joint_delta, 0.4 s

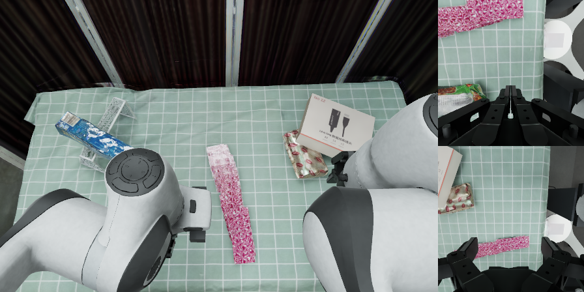R joints 1 -41 0 -153 1 113 46, 331 -240 319, 0 1 -100, -100 0 0, 85. L joints -13 -25 -17 -157 -11 128 25, 301 75 208, -9 2 -100, -100 1 9, 1. Camera 209 -35 888, 39 1 -92, -1 -100 -2

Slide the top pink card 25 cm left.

L477605451540479550433499
